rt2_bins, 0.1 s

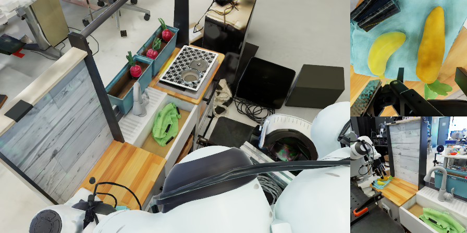R 582 256 50, 19 -24 -95, 76 65 -1, 69. Camera 223 340 915, 28 -54 -79, -89 -46 0

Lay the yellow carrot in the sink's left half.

0 129 128 126 128 128 128 50
